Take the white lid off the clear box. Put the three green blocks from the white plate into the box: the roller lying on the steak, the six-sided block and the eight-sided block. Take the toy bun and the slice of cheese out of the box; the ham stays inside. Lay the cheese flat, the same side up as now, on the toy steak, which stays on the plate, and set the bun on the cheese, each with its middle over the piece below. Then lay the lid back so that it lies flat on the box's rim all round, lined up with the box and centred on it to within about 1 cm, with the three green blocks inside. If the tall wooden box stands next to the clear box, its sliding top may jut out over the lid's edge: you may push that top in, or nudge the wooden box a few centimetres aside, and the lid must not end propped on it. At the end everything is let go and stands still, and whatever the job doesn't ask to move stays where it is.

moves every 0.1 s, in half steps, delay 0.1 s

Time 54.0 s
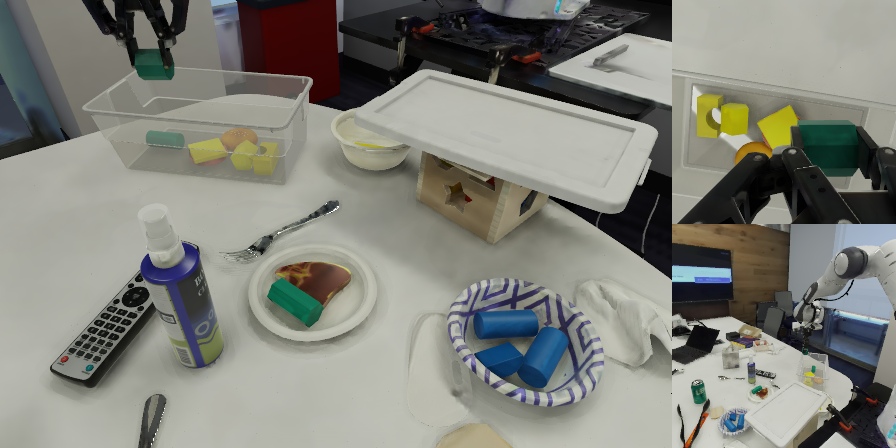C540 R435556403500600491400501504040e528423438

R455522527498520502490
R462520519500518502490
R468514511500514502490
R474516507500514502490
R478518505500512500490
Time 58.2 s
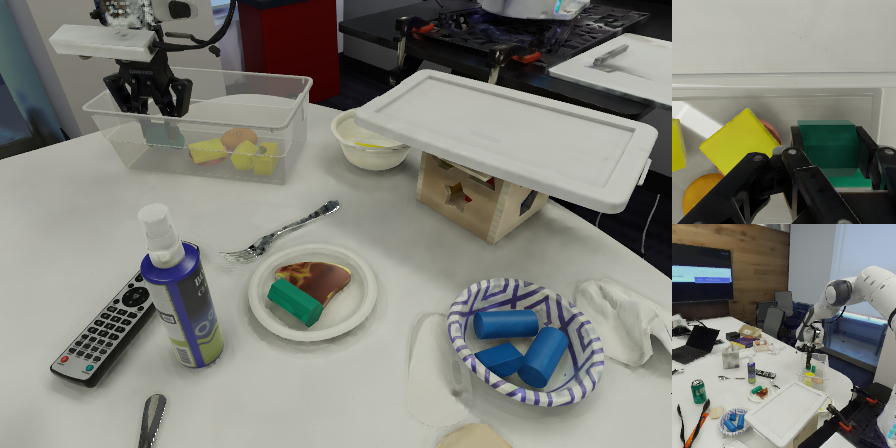C540 R427590411498600493402499520040e516449435

R490522492494496500490
R490520492494496500490
R490520492494496500490
R490518492494496500490
R490512492494496500490
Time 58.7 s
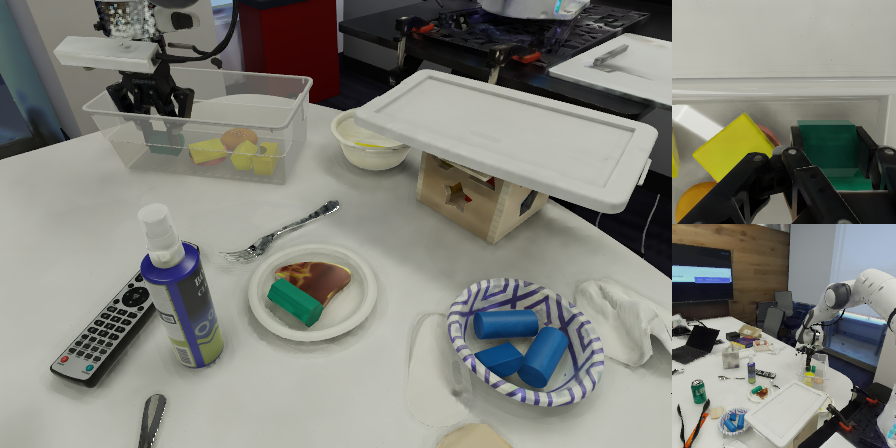C540 R427593411498600493402499520040e515452435

R490508492494496500490
R490504492494496500490
R492502490494496500490
R492502490494496500490
R492502492494496498490
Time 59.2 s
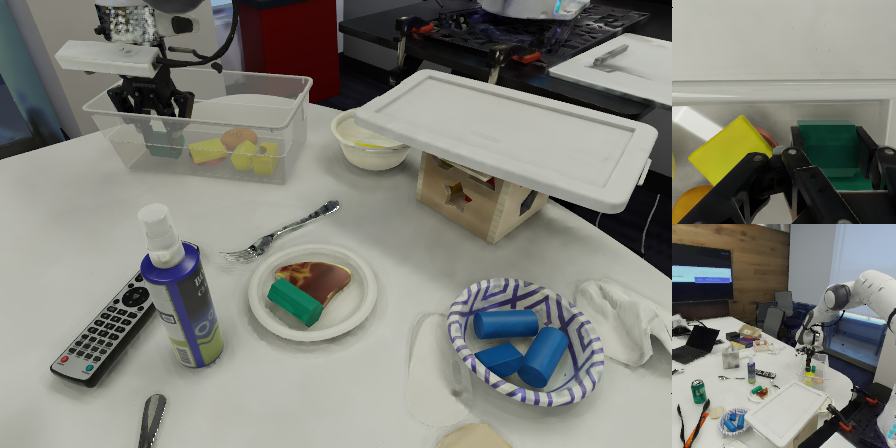C540 R427594411498600492402499520040e515453435

R494502494
R496502498
hold
hold
R506498496
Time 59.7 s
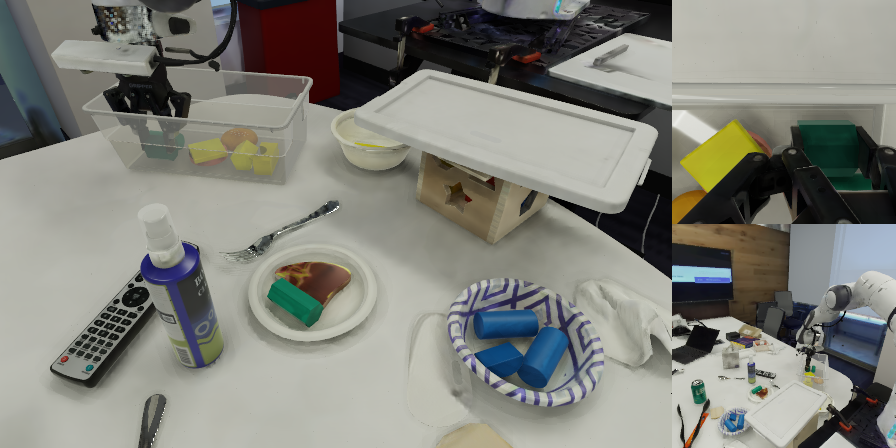C540 R425595411497599490402499518040e514454437

R506498498
R504498500
R504498502
hold
hold
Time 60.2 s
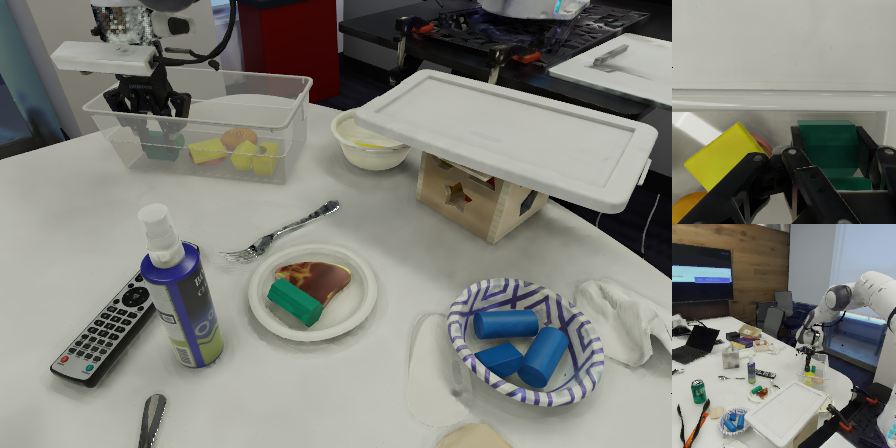C540 R426595410499599490402500518040e514454437

hold
R500496502502500500514
R500496502502500500514
R500494502502500502514
R500494504502500502507
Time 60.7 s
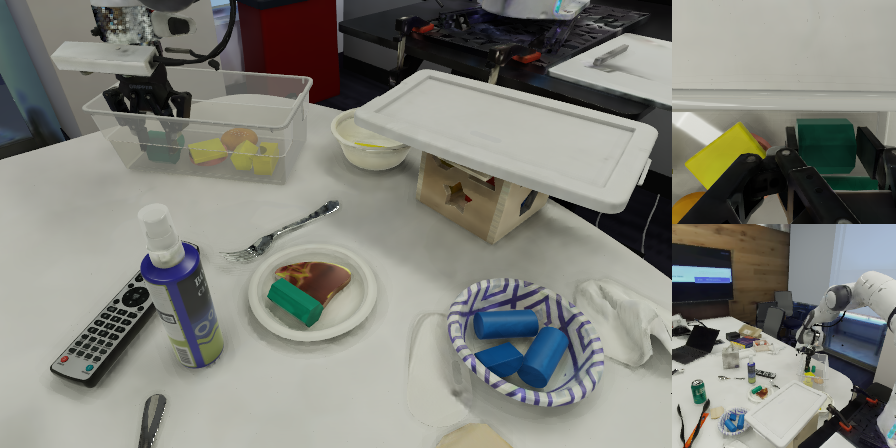C540 R426595410499599490402501518051e514454437

R500486502
R500478502
R502454502
R504434502
R510402502502496500500
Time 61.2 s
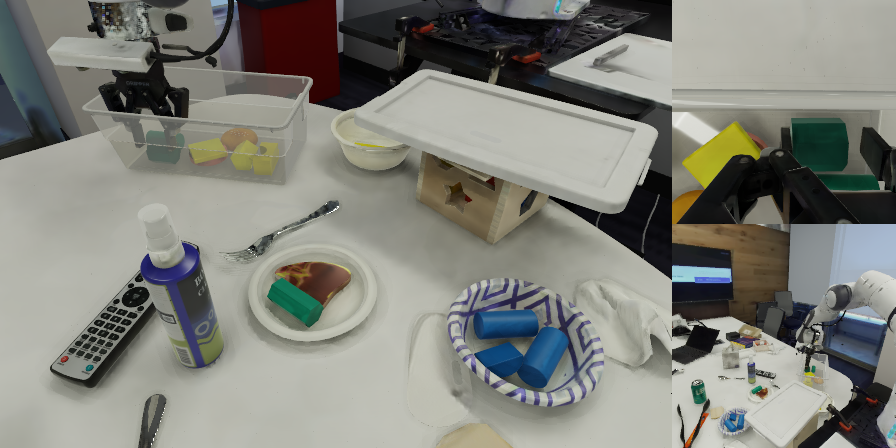C540 R424592410498599489402500518054e514452437

R518378502502492498500
R530378493504478498500
R542388487504466498500
R557410475506456498500
R565430468506450498500
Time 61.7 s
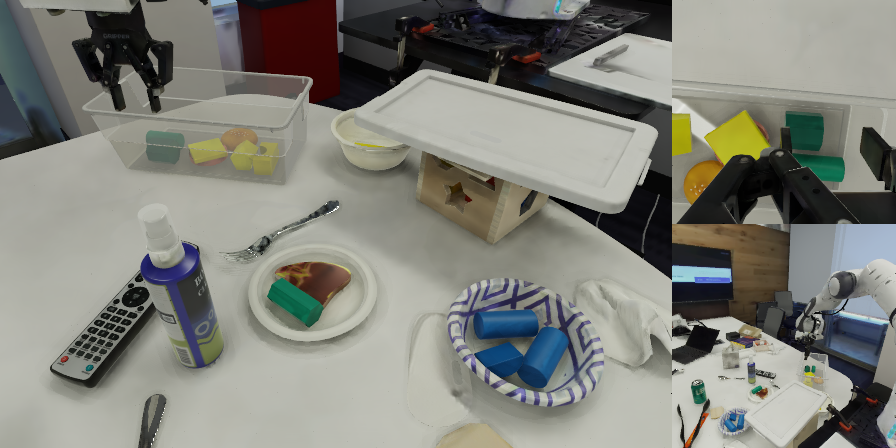C540 R424575407498599488401500510054e517441438

R569446458506446500500
R569456454506446500500
R569464452506444500500
R567466454506444500500
R565470454504444500500
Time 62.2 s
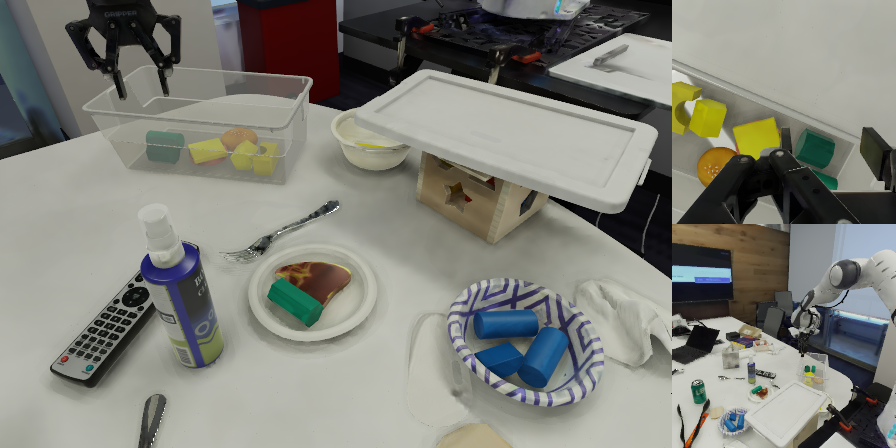C540 R432565398502600491402500478054e523432436

R563472456504444500500
R561476456504444502500
R561478456504444502500
R561480454504444502500
R561482452504444502500
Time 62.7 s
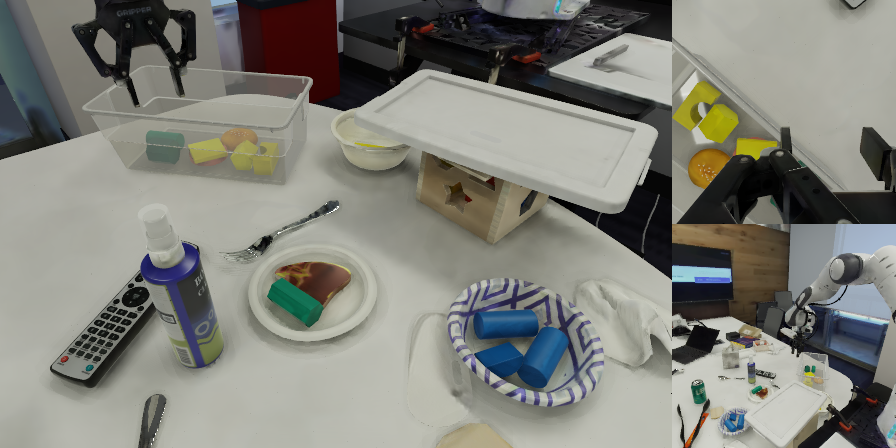C540 R443562386505600493418500443054e526428434

R559484453504442502500
R559484453504442504500
R557486453504444504500
R557488453504444504500
R557490453504444504500
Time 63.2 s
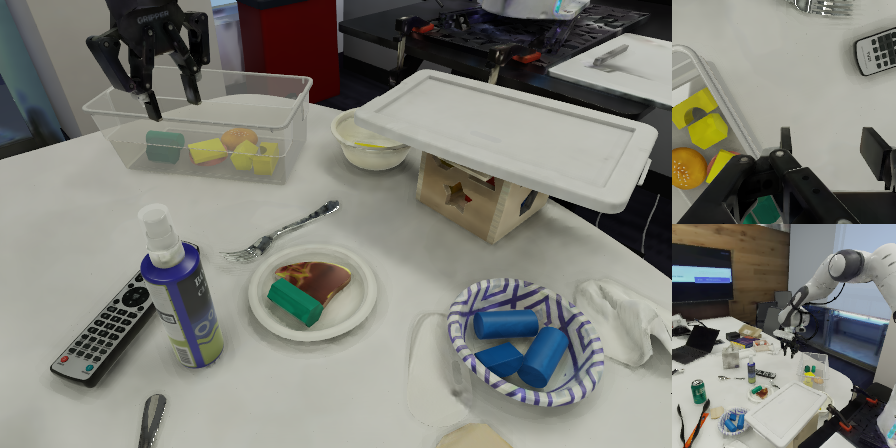C540 R452561375506600496442500418054e529427431

R557490453504442504500
R555492453504442504500
R555492453502444504500
R553494453502444504500
R553496453502444504500
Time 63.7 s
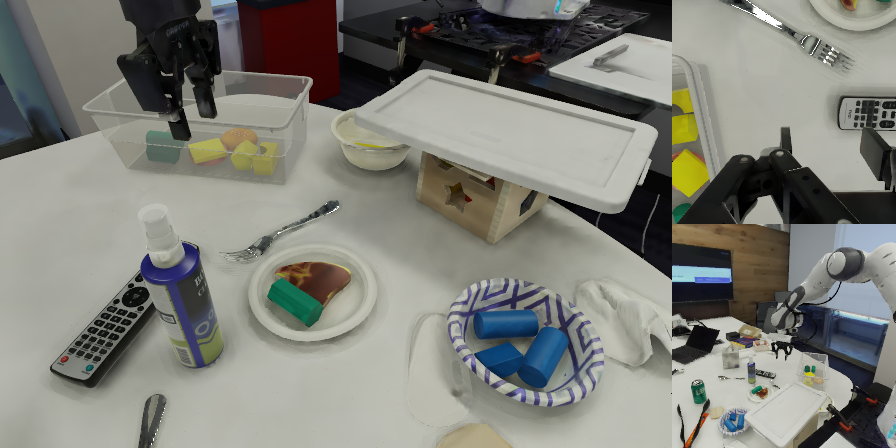C540 R461560364505600498474499403054e532427428

R553500453502442504500
R551502451502442504500
R551506449502442504500
R549510447502444506500
R547516445502444506500
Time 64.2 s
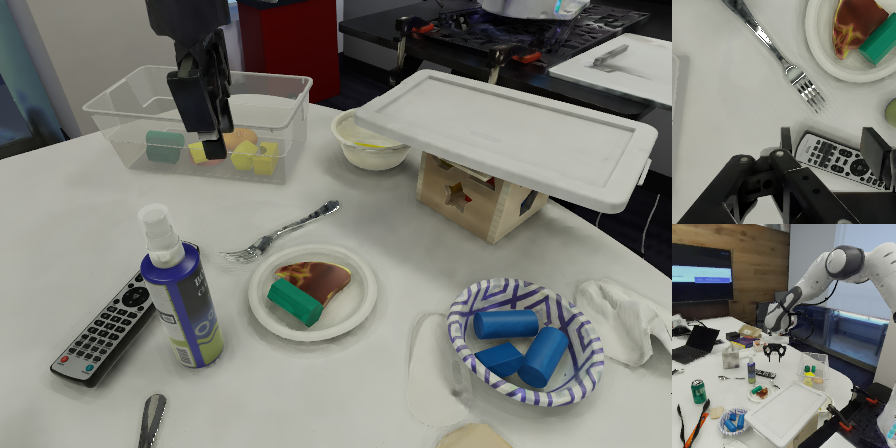C540 R471560354505600500509499400054e534427425

R545520443500444506500
R543522441500442506500
R538524437498442506500
R536528433498442506500
R534530433496444506500
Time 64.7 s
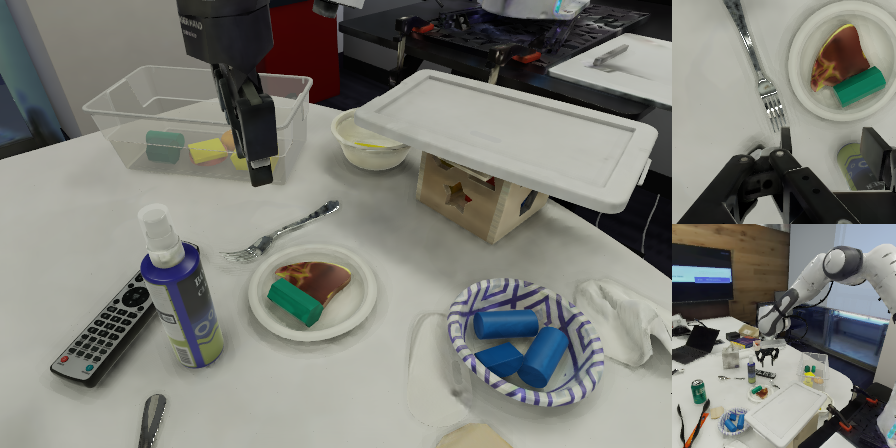C540 R481562344503600502543500410054e535428422

R521526447498460504500
R517528452496464504500
R513528456496466506500
R513526458496468506500
R513524460496472506500
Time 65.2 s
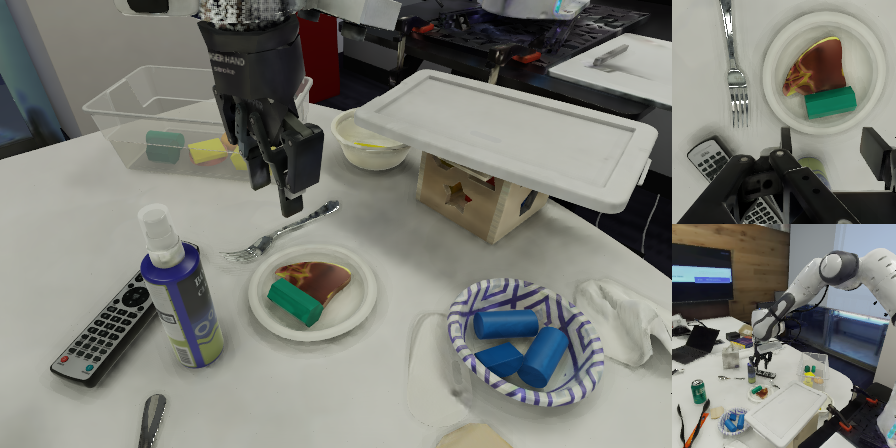C540 R486566337503600502564500423054e535432419

R509524462496476504500
R505524466496480504500
R501526472496484504500
R501526474496486506500
R501526474496486506500
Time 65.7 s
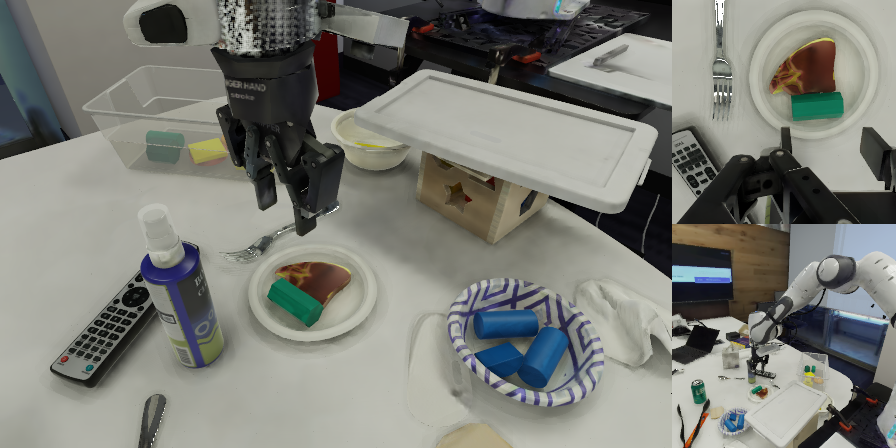C540 R489569334503600502572500431054e535435417

R503524472496486506500
R501518474494488506500
R499514476494492506500
R497510478494494504500
R497506480494494504500
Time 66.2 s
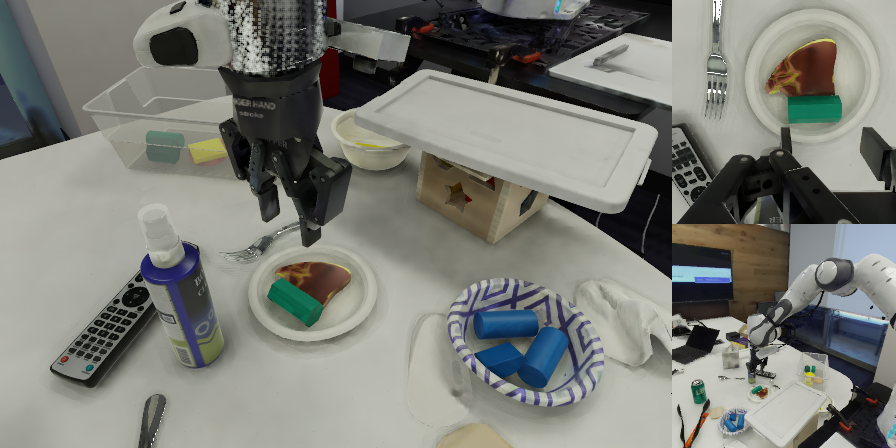C540 R490572333502600503576500434054e535438416

R497506480494496504500
R499506480494496504500
R498506484496496504500
R498506490
R498504494
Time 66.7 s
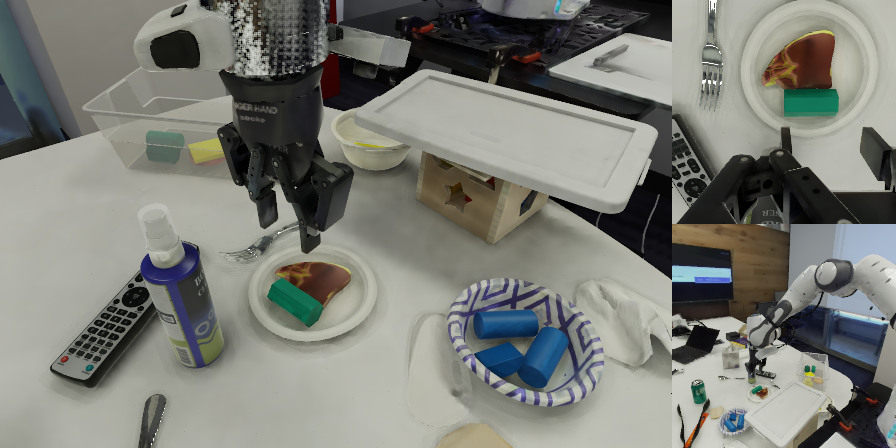C540 R489573331501600501577500436054e535438416

hold
hold
hold
hold
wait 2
R502528504500502500522
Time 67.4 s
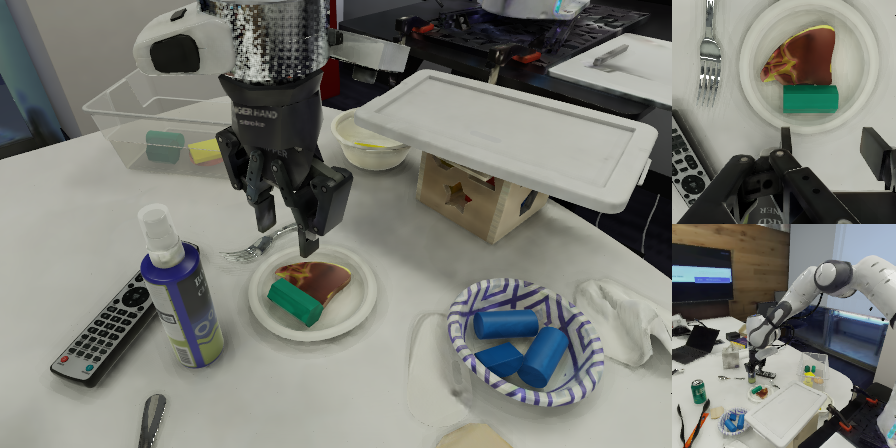C540 R489573330500600500577500437054e535439415

R502558504500500500522
R502560504500500500519
R498574502500500500509
R492574502
R488570500
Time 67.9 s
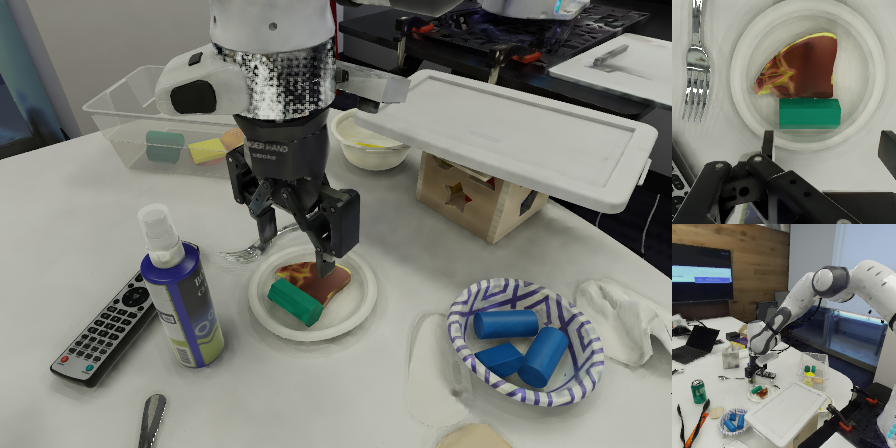C540 R491582331502600500578499437077e533444414

R488554498
R488546496
R488538496
R490532496
R490528498
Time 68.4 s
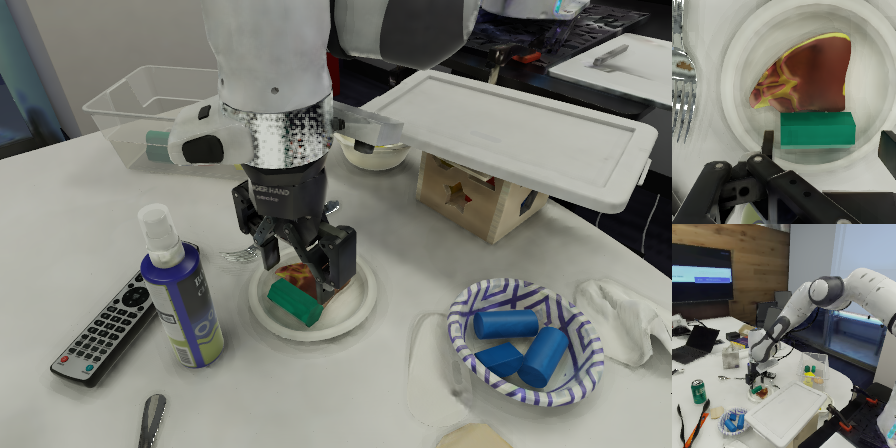C540 R491591331502600500577498437077e532452412

R490524498
R490522500
R490522500
R490518500
R490516500
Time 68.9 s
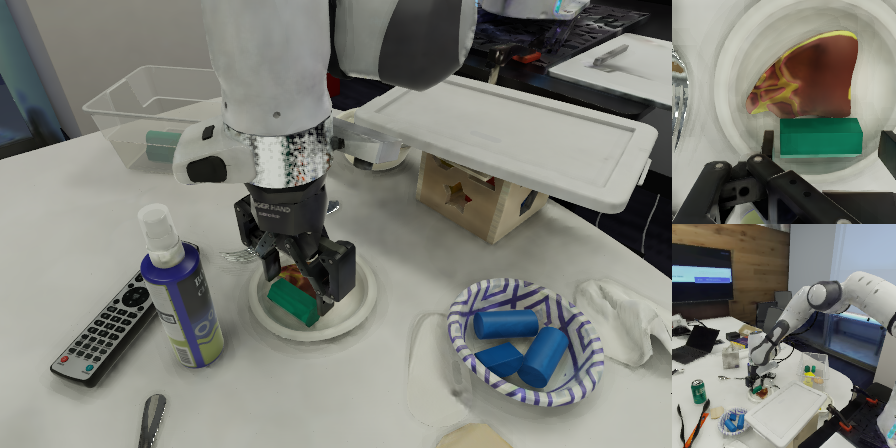C540 R491596331502600500577498437077e532455412

R490516500
R492512502
R492508502
R492506502
R492504502
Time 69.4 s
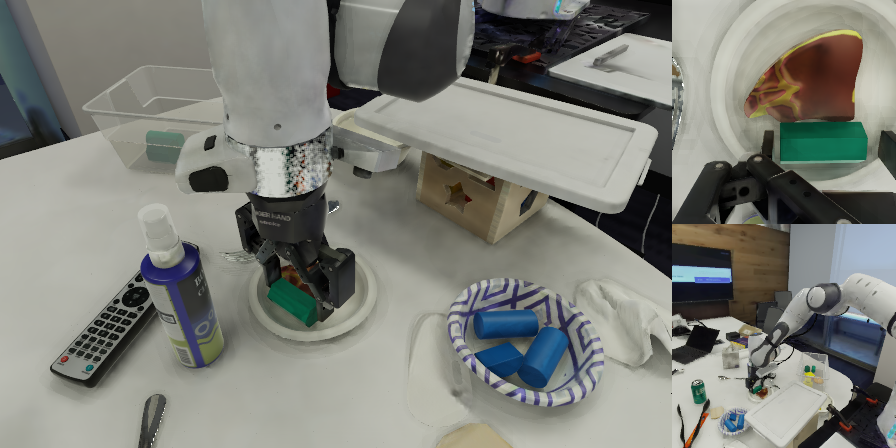C540 R491598331502600499577498436077e532457411

R492502502
R494502502
hold
hold
hold
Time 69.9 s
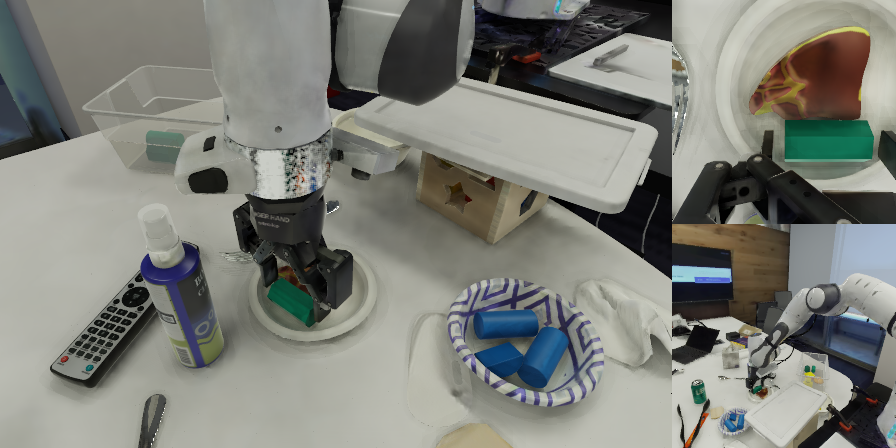C540 R490598331500600500578500437077e532457411

hold
hold
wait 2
R500500498500500500460
R500500498500500500460
R500500498500500500460
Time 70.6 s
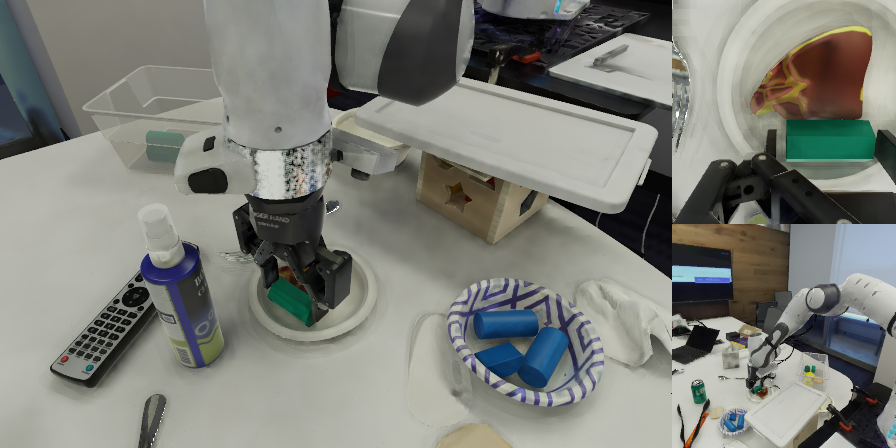C540 R489598331500600500578500437068e532457410

R502500500500500500460
R502500500500500500460
R502500500500500500460
R502500500500500500460
hold
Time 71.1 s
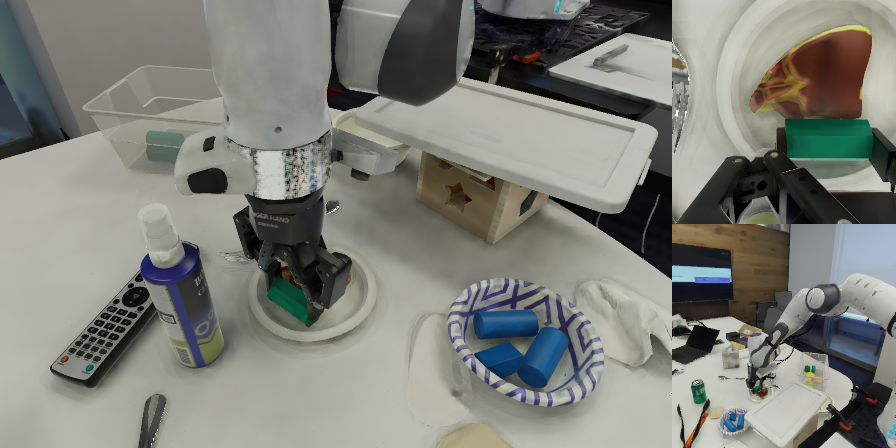C540 R489598331500600500578500437060e532457410

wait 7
R500492500
R500482500
R500464502
R502444502
R500426508
R502414516
R495406542504496496490
R486404568506492494490
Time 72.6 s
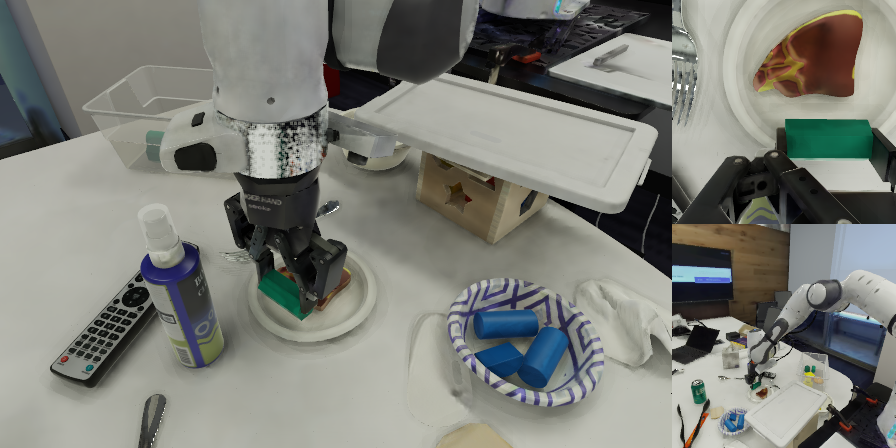C540 R488592329498600498578500437060e533454411

R476412591508490494490
R473420603508486492490
R475426607506486492490
R479434606506484490490
R483438604506484492490
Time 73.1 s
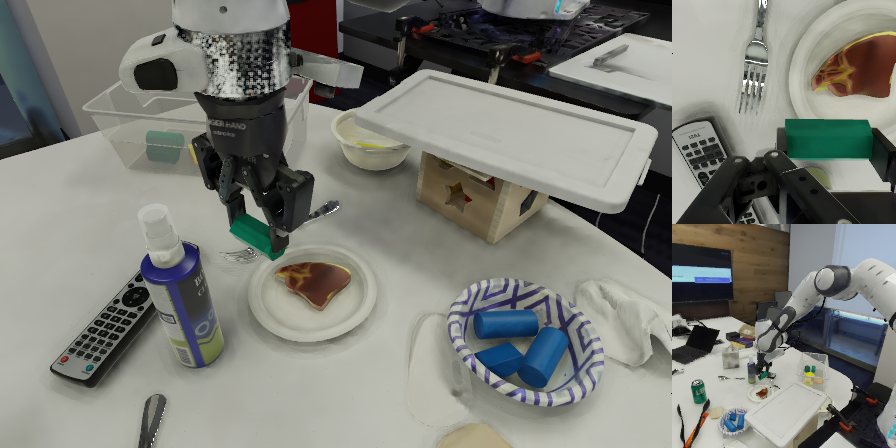C540 R480580339498600500580502440060e531442418

R483440600506484492490
R483442600506482492490
R482444598506482492490
R479446600506482492490
R479448600506482492490
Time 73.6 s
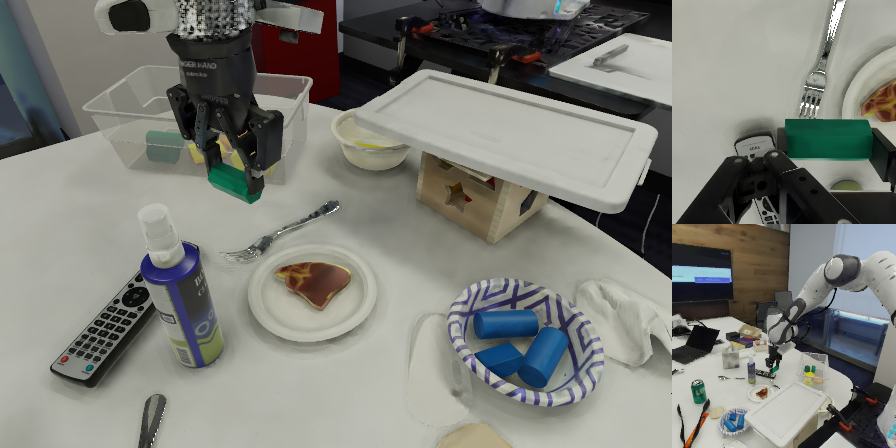C540 R471573356499600501584501446060e528433428

R477450599504482492490
R480450598504482494490
R478452597504482494490
R480454598506482494490
R478454595506482494490
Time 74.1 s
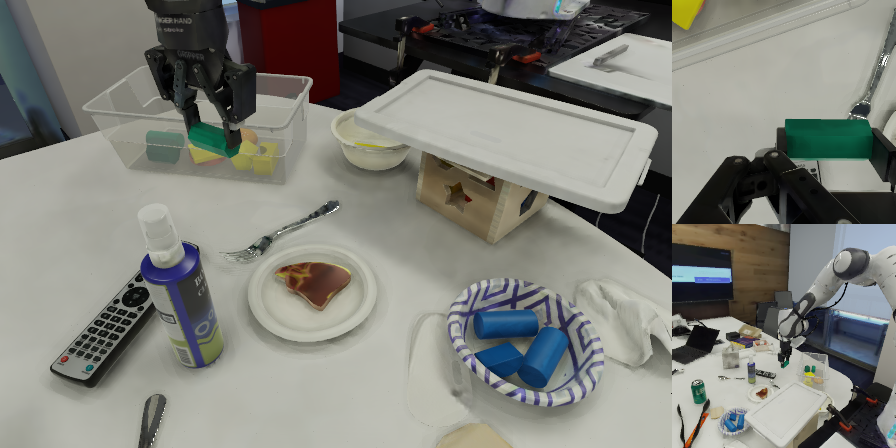C540 R462567373500600503588501452060e526428436

R478456595506482494490
R476458595506482494490
R476460595506482494490
R476462595506482494490
R476464595504480494490
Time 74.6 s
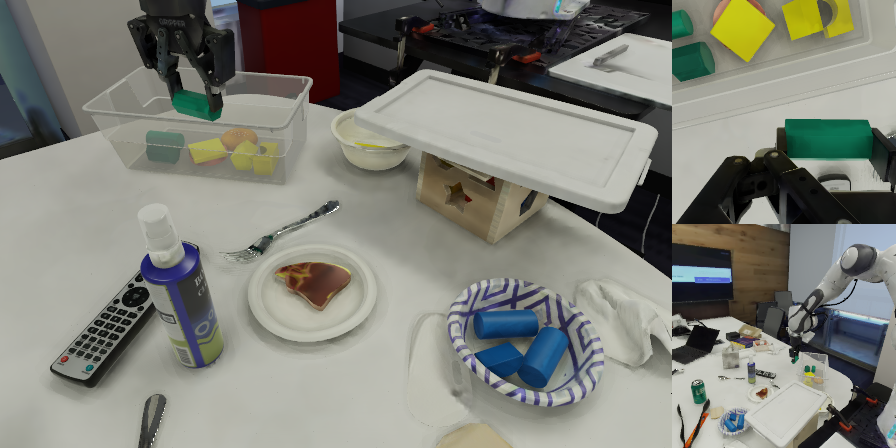C540 R453563389501600505591501459060e524424444

R476464595504480494490
R474466595506480494490
R474466595506482494490
R474468593506482494490
R470472593506482496490
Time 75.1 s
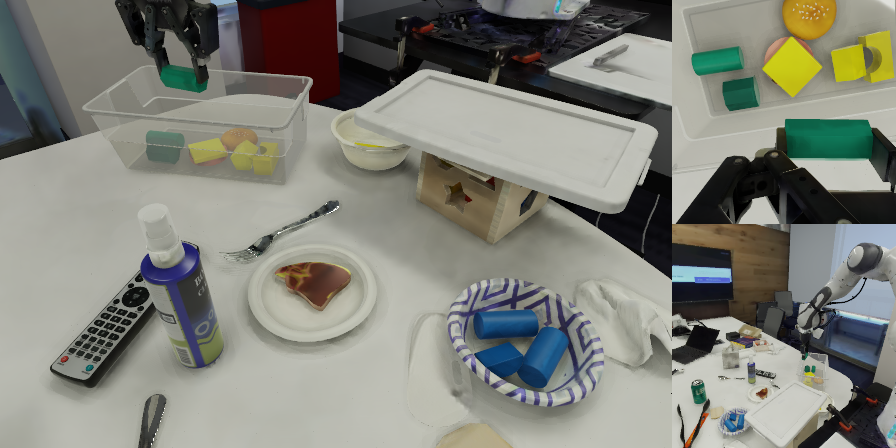C540 R445561405501600506594501466060e523423452

R466474595506480496490
R464476595506480496490
R476478569506484496490
R476484563506486496490
R479490555506486496490
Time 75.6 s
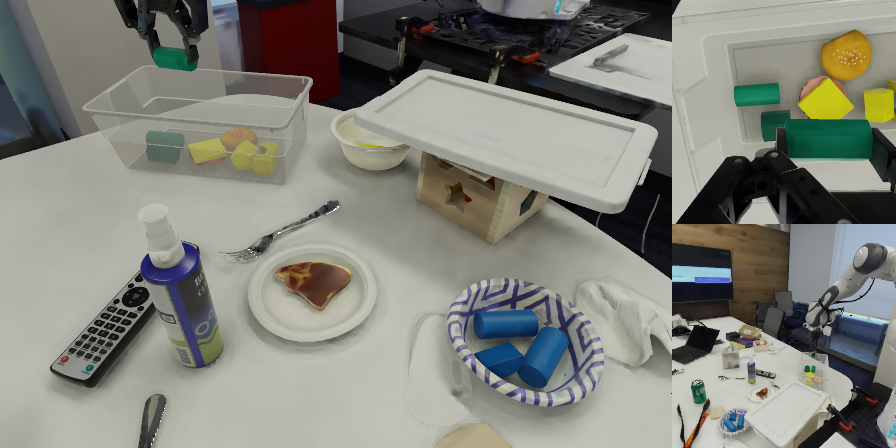C540 R439559419501600507596500472060e521422458

R479494555506486496490
R479498553506486496490
R479500547506488496490
R483500538506488496490
R487504530504490496490
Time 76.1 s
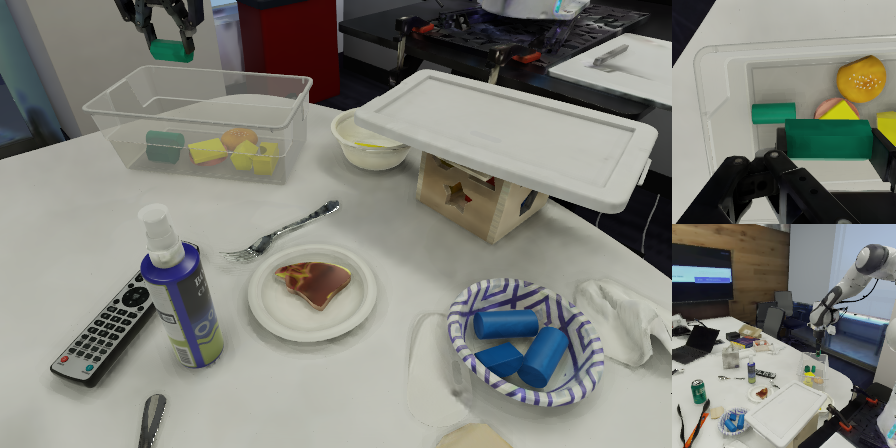C540 R435559428501600508597501476060e521423461

R489508524504490496490
R489510524504492496490
R489512524504492498490
R489512524504492498490
R489508522504492498490
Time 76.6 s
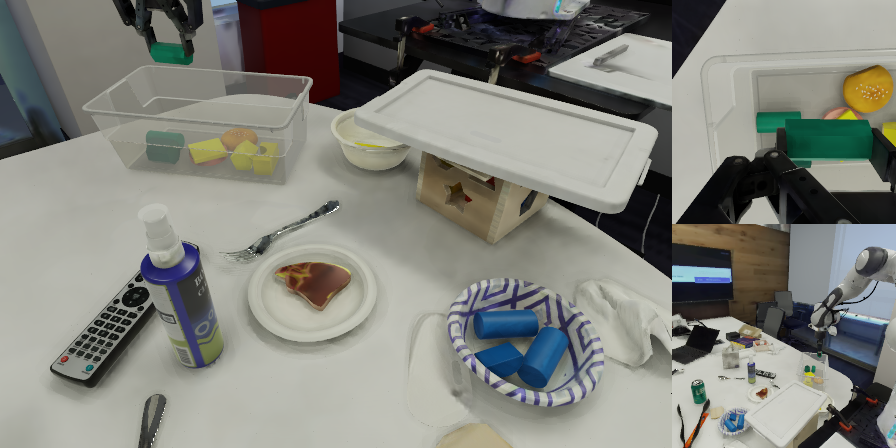C540 R434561430502600509597500478060e519424461

R490504518504492498490
R490500514502492498490
R492498512502492498490
R494496512502492498490
R494496512502492498490
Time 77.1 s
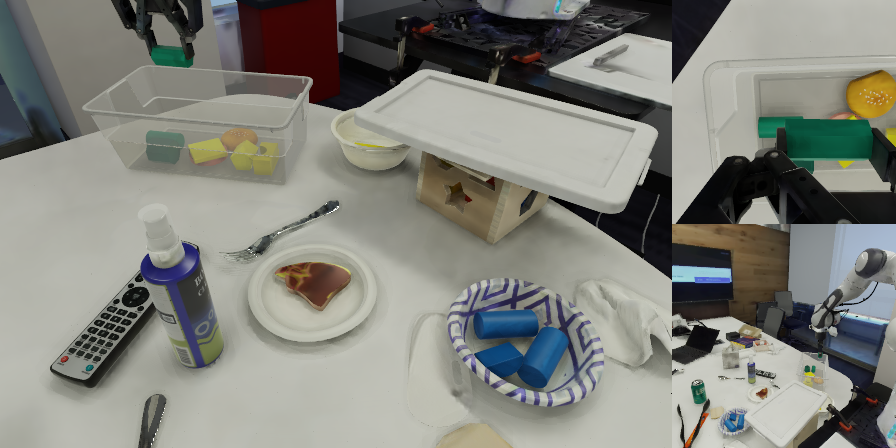C540 R433563431502600509598500479060e519426462

R496496510
R500498504
hold
R502500496
R502500496
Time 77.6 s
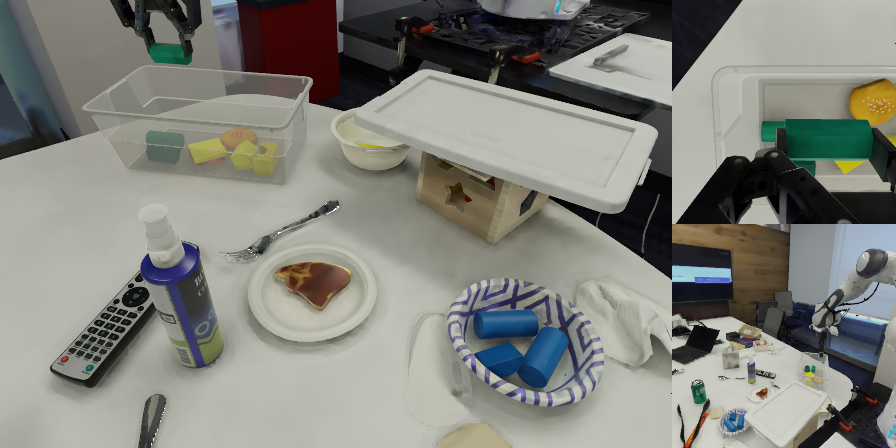C540 R432562433502599510598500482060e518426463

hold
hold
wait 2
R500530502
R498560500
R498558500
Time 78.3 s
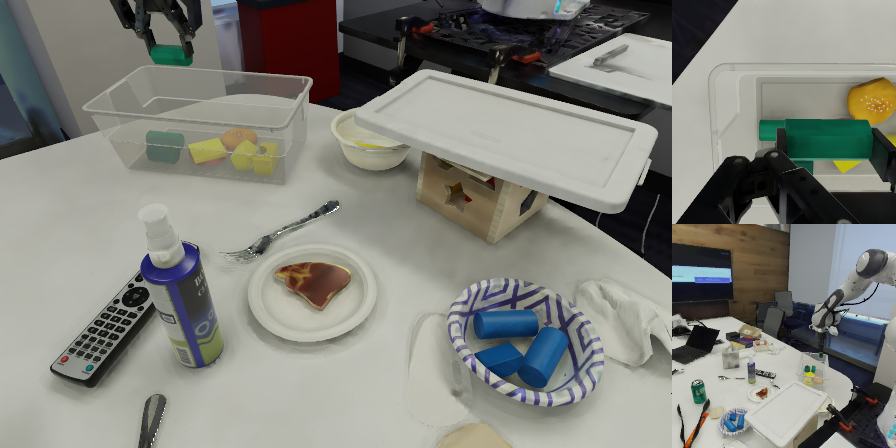C540 R433564433503599510598499482060e518427463

R492574500
R486582500500502506490
R484590500500504508490
R484594498502504508490
R484588496502504508490
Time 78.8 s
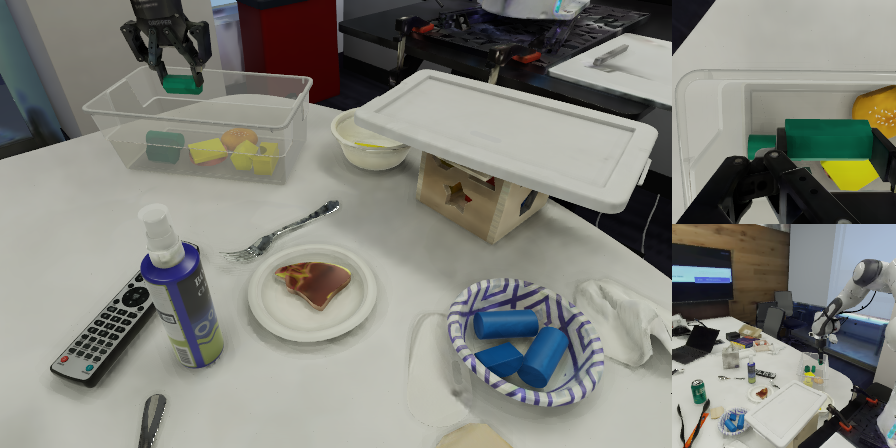C540 R434577433505599510598497483060e513435463

R484576494502504508490
R482552494502504508490
R482542494502502508490
R482534496502502508490
R482530496502502508490
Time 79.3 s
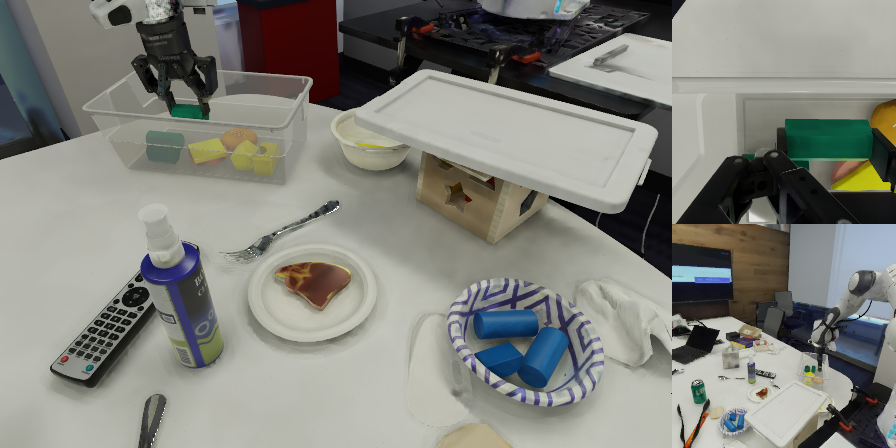C540 R434590433505599509598496483060e510444462

R484526498502502508490
R486524498502502508490
R486524498502502508490
R488522498504502508490
R488522498504502508490
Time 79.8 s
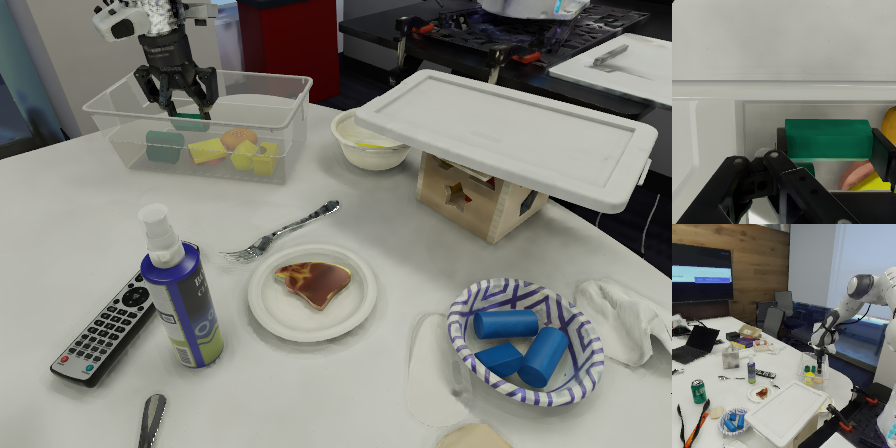C540 R434594433505599509598496483060e509448461

R488520496502502508490
R486514496502504508490
R486510498502504508490
R486506498502504508490
R488504498502502508490
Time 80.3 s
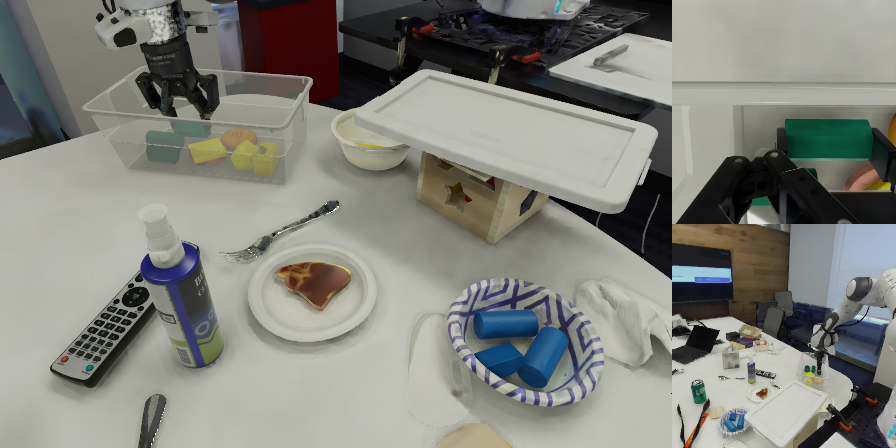C540 R433596433505599509598497483060e508450461

R490502498502502506490
R490502498502502506490
R492502498502502506490
R496502498
hold
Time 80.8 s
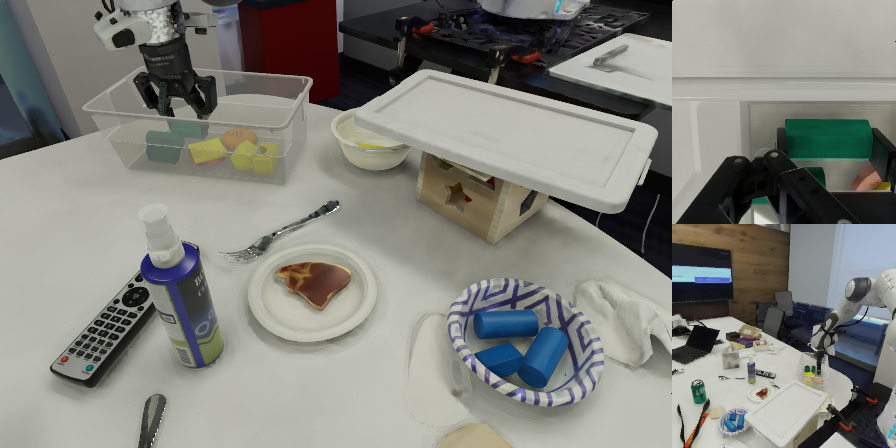C540 R432597433503599510598499482060e508450460

hold
hold
hold
hold
hold
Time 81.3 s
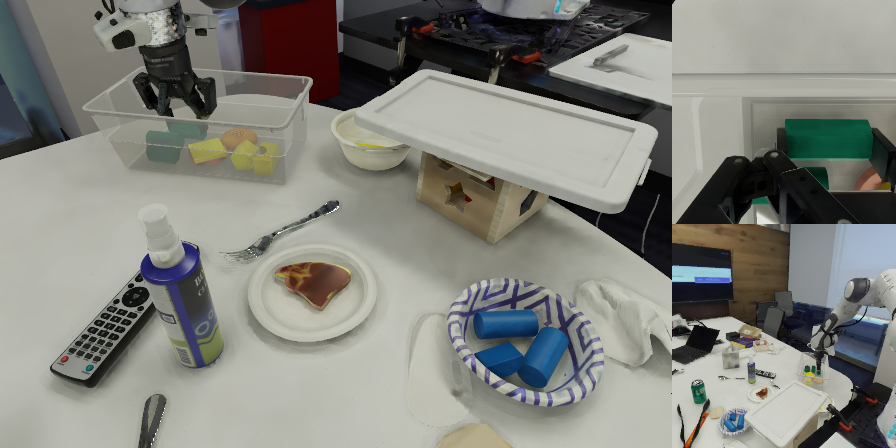C540 R432597433502599510598500482060e508450459

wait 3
R502498500500500500514
R502496500500500500514
R502494500500500500514
R500494500500500500507
R502486500
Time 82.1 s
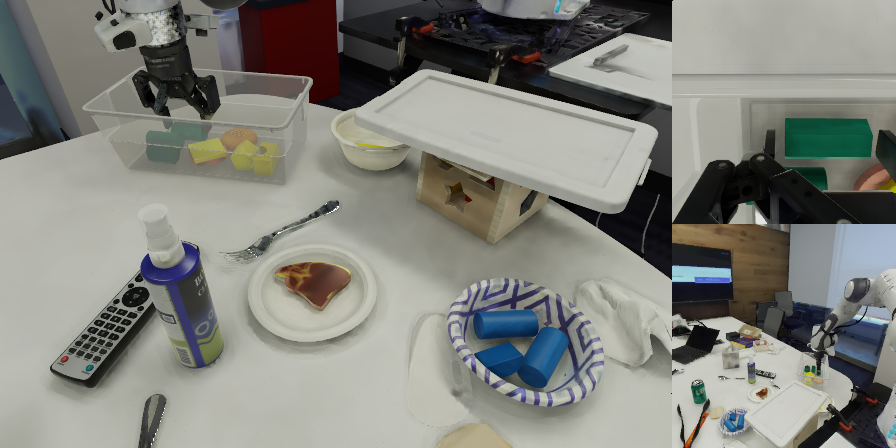C540 R432597433502599510598500482074e508450459

R502476500
R502456502
R504436502
R510418496498512498500
R518406492498524498500
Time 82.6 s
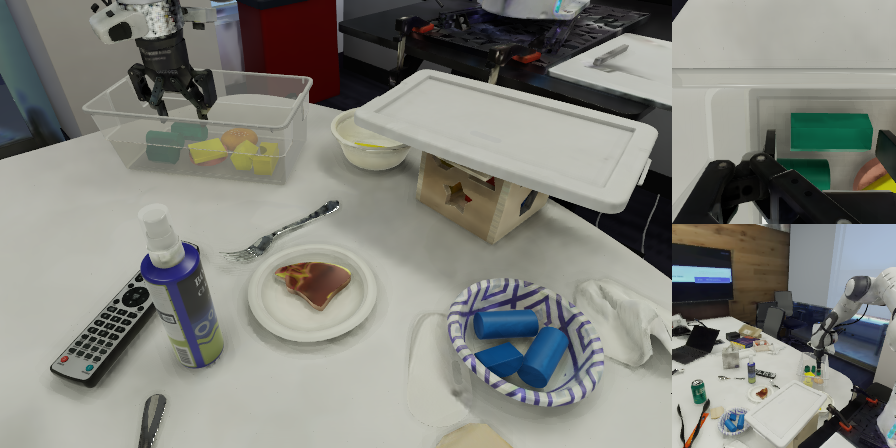C540 R430593433500599510598502481074e509447459

R532406481494538496500
R545410471494546494500
R555422465494550494500
R559432461494550494500
R559440457494552496500
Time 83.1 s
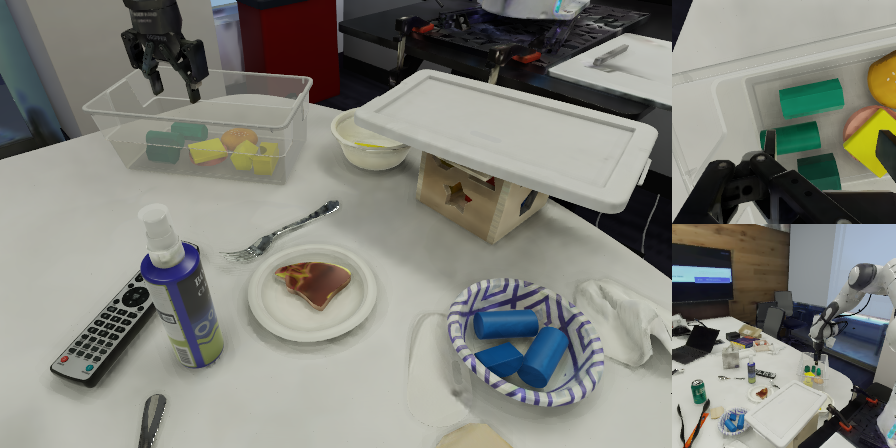C540 R432579428500600506591503458074e513436459

R559446455494552498500
R553452455494550498500
R547460461496544500500
R539466469496536500500
R526474483498526500500
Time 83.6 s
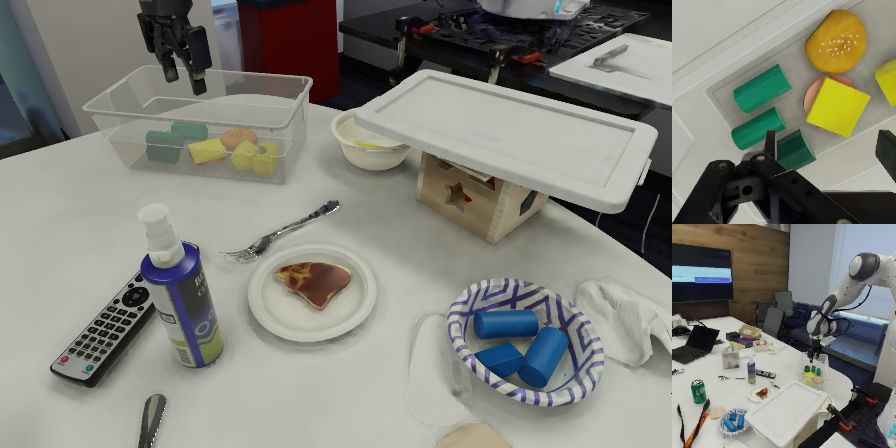C540 R440572420502600502574500432074e518428456

R522478487498522502500
R518480488500520502500
R518482486500518502500
R518480484500518500500
R518480484498518500500
